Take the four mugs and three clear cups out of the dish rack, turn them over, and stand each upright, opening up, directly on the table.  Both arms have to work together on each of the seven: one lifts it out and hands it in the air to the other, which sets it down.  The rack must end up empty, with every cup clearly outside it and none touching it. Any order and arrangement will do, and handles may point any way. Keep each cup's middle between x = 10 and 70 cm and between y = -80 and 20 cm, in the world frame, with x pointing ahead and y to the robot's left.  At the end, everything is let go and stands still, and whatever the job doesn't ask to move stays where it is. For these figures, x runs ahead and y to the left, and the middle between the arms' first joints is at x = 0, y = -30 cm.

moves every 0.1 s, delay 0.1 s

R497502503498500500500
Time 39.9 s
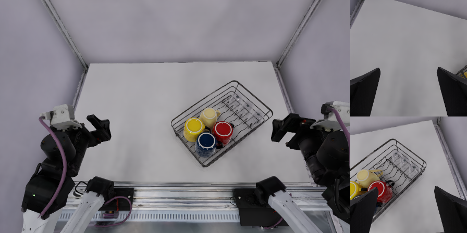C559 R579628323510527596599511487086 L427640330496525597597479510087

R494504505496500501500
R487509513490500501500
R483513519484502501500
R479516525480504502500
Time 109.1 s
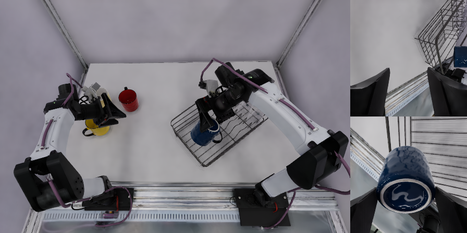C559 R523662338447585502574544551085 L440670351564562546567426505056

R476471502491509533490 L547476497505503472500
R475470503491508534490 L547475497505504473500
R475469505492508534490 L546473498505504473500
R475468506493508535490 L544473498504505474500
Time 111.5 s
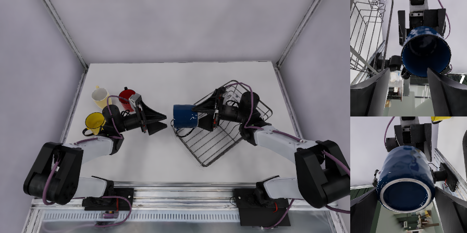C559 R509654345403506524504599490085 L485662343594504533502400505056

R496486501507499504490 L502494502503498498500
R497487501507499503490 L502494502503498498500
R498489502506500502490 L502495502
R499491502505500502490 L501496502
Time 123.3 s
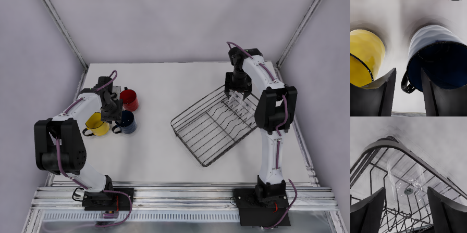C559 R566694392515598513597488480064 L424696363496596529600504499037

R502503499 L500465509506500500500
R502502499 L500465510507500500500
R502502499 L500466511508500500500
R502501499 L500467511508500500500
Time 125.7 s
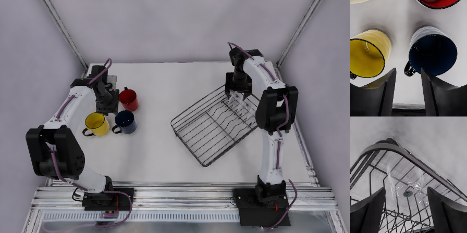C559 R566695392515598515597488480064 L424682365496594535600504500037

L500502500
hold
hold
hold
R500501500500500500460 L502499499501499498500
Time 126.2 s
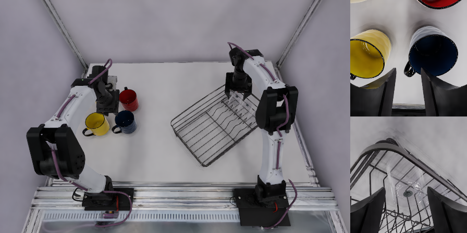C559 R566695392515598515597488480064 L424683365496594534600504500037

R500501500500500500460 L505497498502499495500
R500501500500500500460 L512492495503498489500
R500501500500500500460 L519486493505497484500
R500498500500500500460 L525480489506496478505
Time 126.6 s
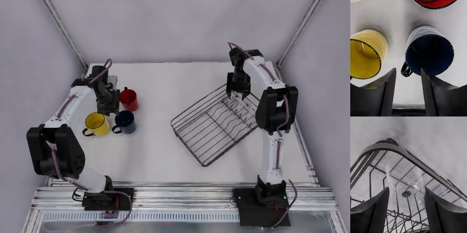C559 R566695392515598514597488480052 L426683365500594534600500501037

R499495500500500500460 L528475487507496474505
R498484499 L531473486507496471506
R498473499 L533475486506497470500
R497459500502500502490 L534477486505498470505
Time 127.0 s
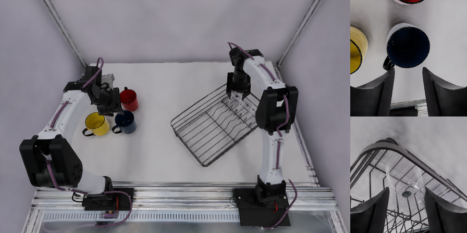C559 R566694391515598514597488480052 L432677362518590540597478505042

R497452499503500504490 L534478488505499470500
R498463496501500504490 L528481492505499476500
R497463490502500508490 L527480494506500476500
R497461488504499512490 L528478494506500475500
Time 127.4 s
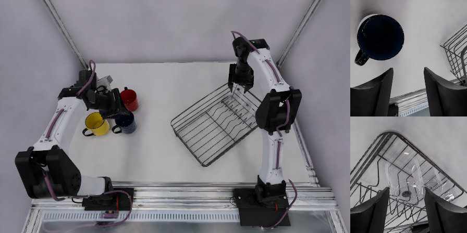C559 R565682392512598518598492480052 L440673358538583542589455508046

R497464489504499512490 L523481495506500479500
R489459486508499516490 L525479494506501477505
R479461482509499520490 L528477493507501474505
R468467477509499525490 L531477492507502471506
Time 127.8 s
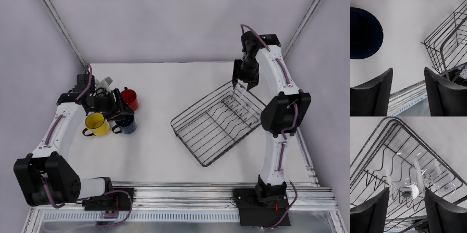C559 R565673388501598521598503479052 L446670356552573543579439508049

R461469479510500528490 L532475491506502470500
R467476490509501523490 L525476495507503476500
R465478493509501524490 L526476495507503476500
R462480493508501525490 L527477494507504475500
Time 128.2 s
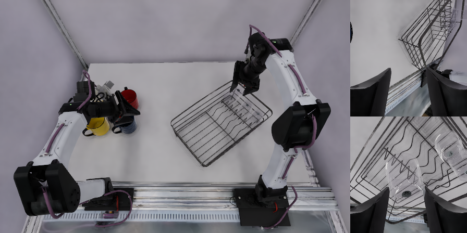C559 R557665379481595526595525482051 L454667353568559544562422509052

R468486494506501521490 L523480494506504479500
R465479492507501523490 L525478493506505477500
R461475491509500526490 L529476492507506475500
R466480493507499522490 L526480490507507479500
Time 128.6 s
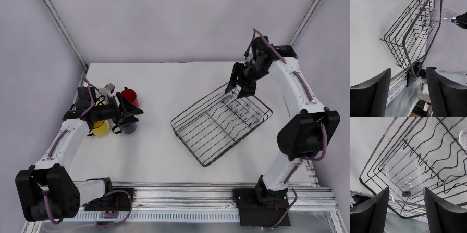C559 R549663374465589529589542481051 L459665352577545545546412509052

R463478490507498525490 L528478489507508478500
R459476491507498527490 L528474491508508477500
R464482493505498523490 L523478491507507481500
R460478490506497525490 L524478488507508480500
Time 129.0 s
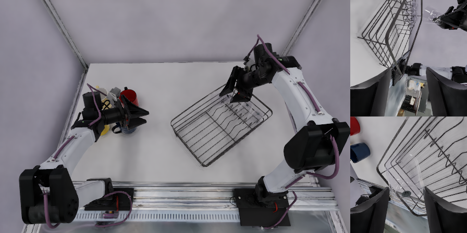C559 R542660368448580531579558482051 L466664349586529543528404509052

R457475489507496527490 L524475489508508479500
R464481491505496523490 L520480489507507484500
R461477488505495525490 L523482489506507484500
R458475489506494527490 L524479490508506485500
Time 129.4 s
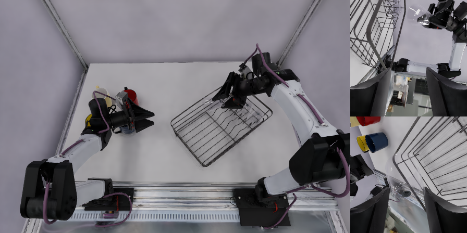C559 R533658362434568532567572484051 L473662347591514539512401509052

R465481490505495523490 L520484491507505488500
R462478486505493525490 L520487492506503489500
R460474487506493527490 L520484497507500490500
R466478490506494523490 L517487497507499492500
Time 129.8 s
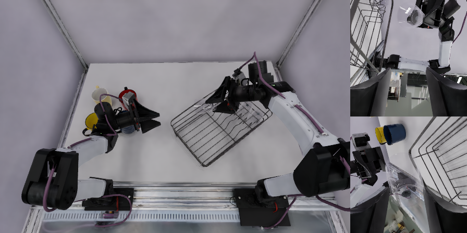C559 R525657357422555531553583486051 L479660345594504533501400508052

R464477487505492524490 L513491498506498494500
R466475489506493524490 L506491500506497496500
R467477487505492523490 L505493500506497497500
R469477486505492521490 L504495499505498498500
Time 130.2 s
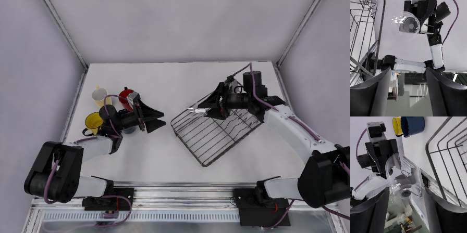C559 R516657351413540528538592488051 L483658344594499533496400507052

R474474490506493519490 L503497499504498498500
R479475492506494517490 L502498499504498499500
R483477492506494514490 L501498499504499499500
R485479493506494512490 L501499498504499499500
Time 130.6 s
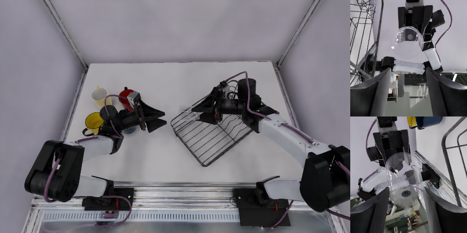C559 R510655348407527525525596489051 L484658344594497533495400506052

R487481493505495511490 L501499498504499499500
R488484493505495510490 L501499498503499500500
R488485492504495509490 L501499499
R489485492504495509490 L500498500
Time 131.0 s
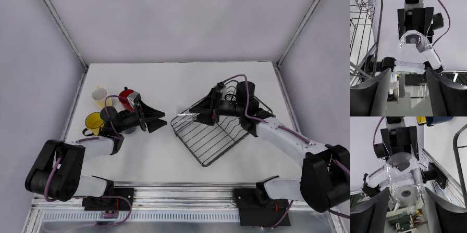C559 R507654346405520523519598491051 L484658344594496534495400504052

R491486494504495507490
R493488496504496506490
R495489498504497504490
R495491498503497504490 L500498499
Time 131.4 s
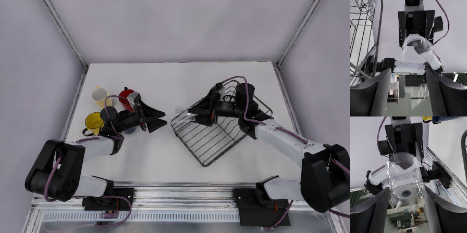C559 R506652345404516522515599492051 L484658344594496534495400504052

R495492498503497503490
R495492498502497503490
R496494498502497502490
R497496500501498502490
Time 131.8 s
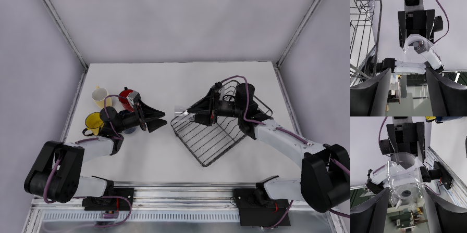C559 R505651344403514521513599494051 L484657344594496534495400502052

R498498501
R499499502
R499499502
hold
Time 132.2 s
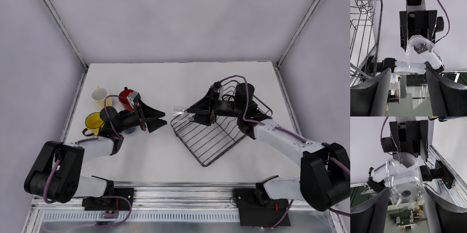C559 R505650344403513519512599494051 L484658344594496534495400503052

hold
hold
R500498501
R500498501
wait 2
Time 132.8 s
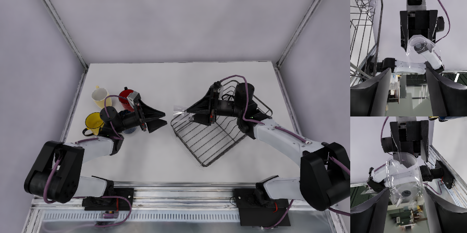C559 R505650344403512519512599494051 L484658344594496534495400503052

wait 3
L502499500
L504499500
L510498500
L515498502
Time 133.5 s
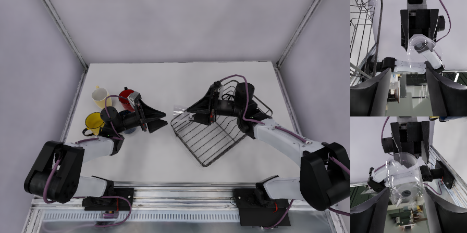C559 R505650344403512519512599495051 L485658343594496534495400503052

L521497503
L524497506
L524498508
L521501510500497501500
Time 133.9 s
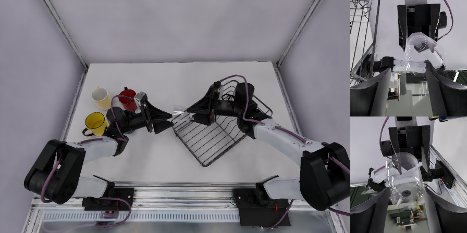C559 R505650344403513519512599494051 L492656341595496531495400502052

L515502510499496501500
L510502510500497501500
L506502509500497500460
L503502508500498500460
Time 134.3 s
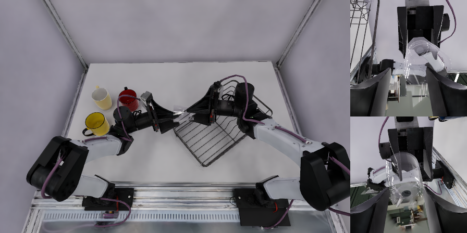C559 R505650344403513519512599494051 L496657342595497532495400503047

L502501507500498500460
R500500500501500500460 L501499505501499500486
R500500500500500500460 L501498505502499500489
R500500500499500500460 L501498504503499500490
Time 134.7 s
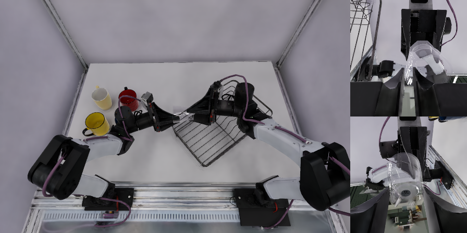C559 R505650344403513519512599496050 L497658343594498533496400506011

L501497504504499500491
L501497504504499500491
R500499500498500500527 L501497503504499500491
R500500499498500500527 L501497503504499500491
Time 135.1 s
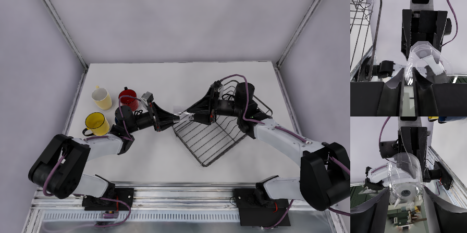C559 R505650345403513520512599497050 L497658343594498534496400506010

R501500499498500500526 L496497502504499501491
R503501499 L492498500
R508502501501501498500 L481500498498500503500
R514503502501502496500 L471500498497500506500
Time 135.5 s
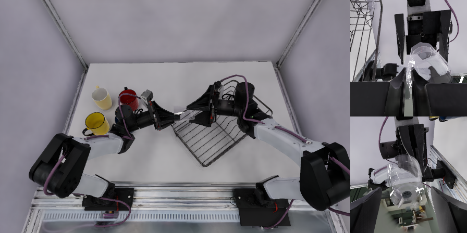C559 R505650345403513520512599492075 L497658345594497535498400499006

R520504505499506493500 L458502496497498510496
R526504509499510489500 L453506491496498514496
R530507512498513485500 L453514487494499518496
R531512515495516481500 L454521484491499520496
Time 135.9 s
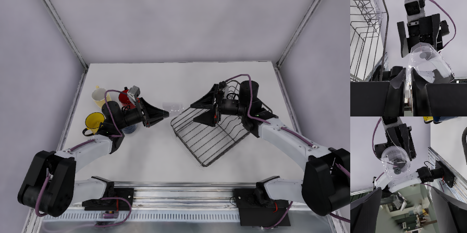C559 R509649346405519525516598486075 L485654347591502542506401492006

R533519516493517479500 L455525483489499522496
R534524516491518477500 L454528480488499522496
R535526514490518477495 L454529477487499522496
R536525513490518476495 L454529474486500521496
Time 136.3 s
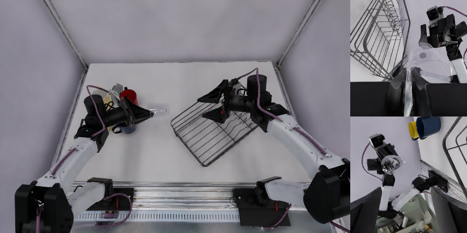C559 R517650352415536538527593474075 L470656348584521550529405490006

R528521508493513482500 L470525473486502514496
R529520508494512482500 L471523471486503513496
R531520509493513481500 L470522470487502514496
R527515509495510484500 L474516475488501510496
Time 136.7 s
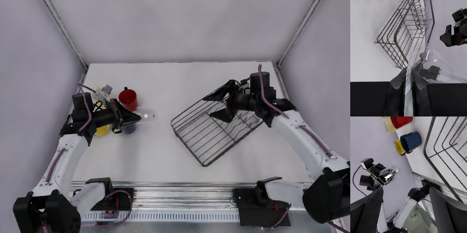C559 R524654355428552545536584460071 L458661346576539552549413493006

R529516511495511482500 L470517477488499512496
R530521511492512481500 L469521475487500513496
R526521509493510483500 L474518478487499509496
R529521510493512482500 L470518478488499511496
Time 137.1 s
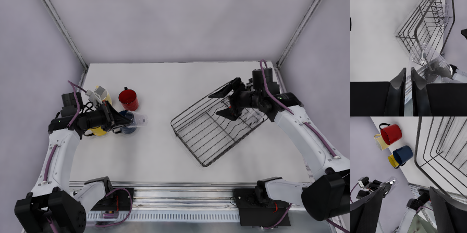C559 R530655358441564549541577451071 L447663344567552552563423495006

R532521510492513481500 L470519476488499512496
R528518509493511484500 L475516478488499509496
R530518511492512483495 L472517479488499510496
R532520510490513483495 L471518478488499511496
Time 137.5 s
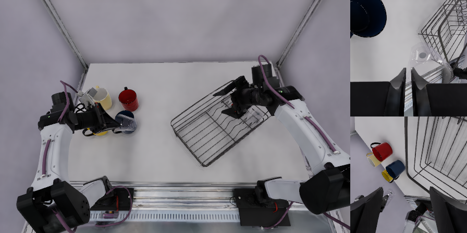C559 R536658361455573551545568442070 L437667343557564552576435498006

R529518509491512484500 L476516479488499508496
R531519509491513484500 L473517479488498509496
R532520508490514483500 L472518478488499510496
R530517507491512484500 L475516480489498508496
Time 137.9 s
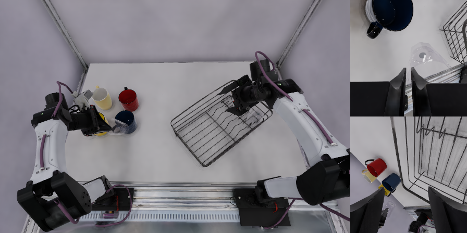C559 R542661364470582550545558432066 L426672341546574549585448499006

R531518508491513483500 L472518480489499509496
R532519506490513482500 L471519480488499510496
R531518505491512483500 L473518480488499508496
R531518505490512483500 L471520480488499509496
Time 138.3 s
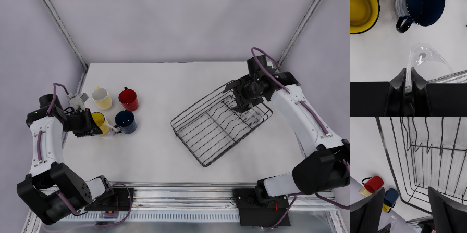C559 R548663368486587546542548422066 L415677340534583545593462500006

R532518504489512483500 L470520480489499509496
R531517504490512483500 L471520480489499508496
R532518504489513482500 L469522482490499509496
R534519503488513481500 L467524484490499509496
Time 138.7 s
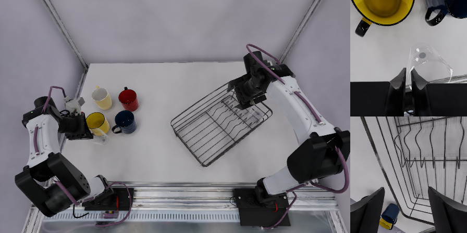C559 R554666371502591541537538415066 L404682337522590538597476500006

R532516502489512482500 L472523485491499508496
R535518502488513481500 L476529485492499507496
R539519501487515479500 L480534484492499507496
R542519503485517477500 L489539484493498504496
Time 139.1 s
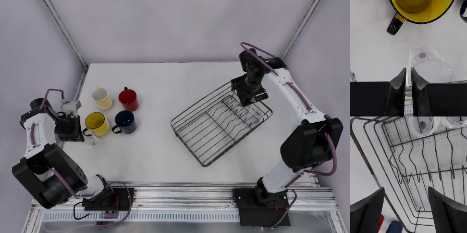C559 R560669375518593533529527408066 L393688337510594534599490497006

R545521503484518476500 L497540483493496501496
R538517497486514480500 L503529486495495499496
R537516493487512481500 L506521487496494497496
R534514490488511482500 L508516488497494496496
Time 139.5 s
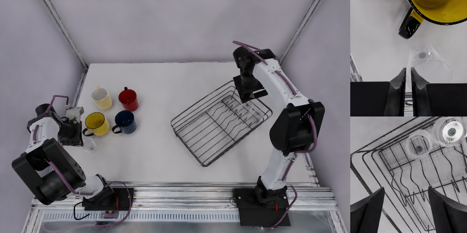C559 R567675380535591521517515403066 L389696336504595531600498496006

R532512492489510483500 L511517487496495494496
R528516491489508485500 L513516485495495493496
R525516489489506487500 L514514485495495492496
R522514489490505488500 L514513485495495492496
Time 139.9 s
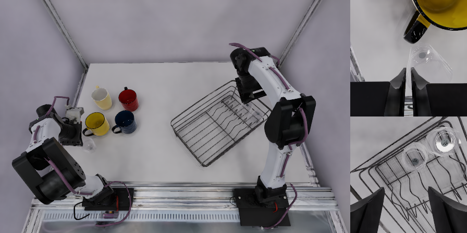C559 R571678381545588512508509401066 L388698336501595532600500496006

R520511490491504489500 L515513484495495492496
R519510490491503490500 L515513483495494492496
R518511489491502491500 L516512483495494492496
R517511489491501491500 L516511483495494491496
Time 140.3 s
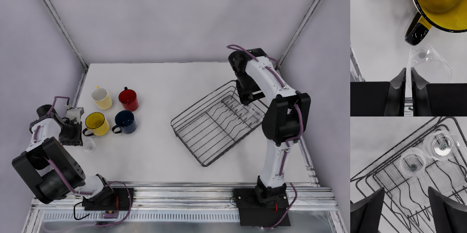C559 R573681381549587508503507400066 L388698337501595533600501495006

R516509489492500492500 L515510483495494491496
R515507488492499492500 L516510483495494491496
R515505488492498492500 L514509485495495492496
R514505488492498493500 L512505489496496493496
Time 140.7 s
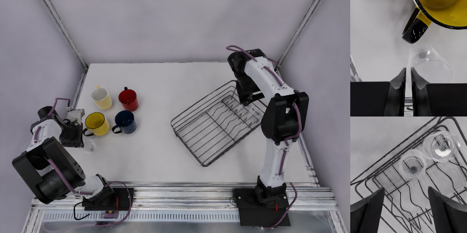C559 R573682382550586506501507400066 L388700335502595531600499497006

R514505488492498493500 L512505490496497494496
R514505488492498493500 L512504491497498494496
R512506488492498494500 L509503492497499496496
R510506489492498495500 L509503493498500496496
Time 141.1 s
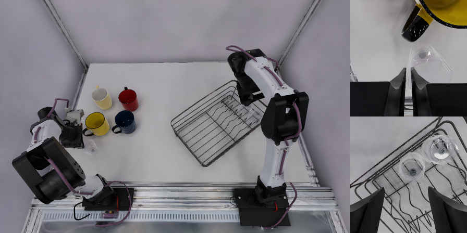C559 R574682381553585506502506400066 L389700335503595531600497500006

R507505492494499497500 L508503493498500497496
R504502496496499499500 L506503494498501497496
R501500498 L505503495498501498496
L504503496498501498496
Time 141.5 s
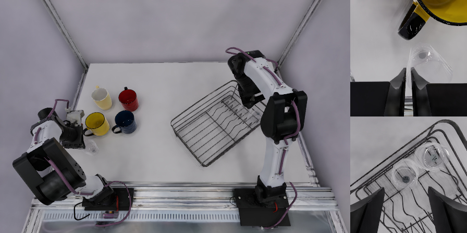C559 R577683378556583501503499400066 L390700334504595531600496501006

L504503496498501498496
R498499501 L504503496498501498496
R498499501 L504503496
R498499501 L503502496
R498500501 L503502496
R498500501 L503502496
R498500501 L503503496
R498499501 L503502496
R498499501 L503503496
R498499501 L503502496
L503502496
L503503496
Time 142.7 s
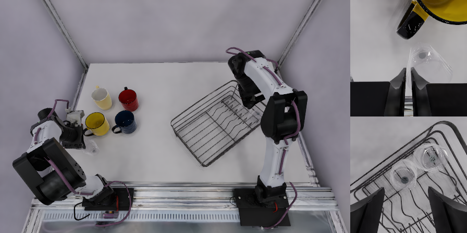C559 R577683378556583500503498400066 L391700334505595531600495501006

L503502496
R499503501 L502502497498501499532
R499506502 L502502498498500499532
R500514502 L500500499499500500527
R500522502 L492495509504500504500
R500528501 L488489514506500505500
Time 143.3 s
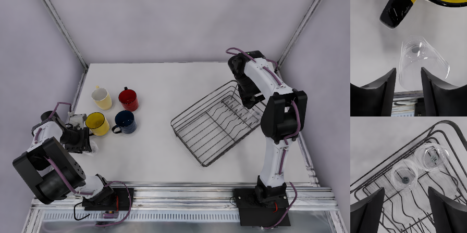C559 R577685378556583500503498400066 L394702330510596525599490501037

R500528503 L488485514506500505500
R500522505 L487475515506500506500
R499517505 L486467516506500506500
R500511505 L484463519508500507500
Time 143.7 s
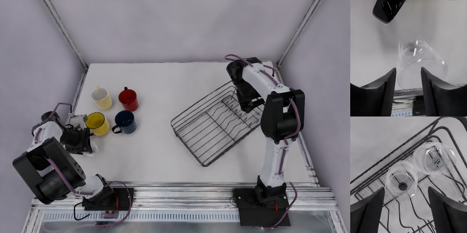C559 R577691378556583500503498400066 L395701328512597523599488502037

R500509502 L483463520508500508500
R500508501 L485466517508501508500
R501507500 L486469516508501507500
R501507500 L486471516508501507500
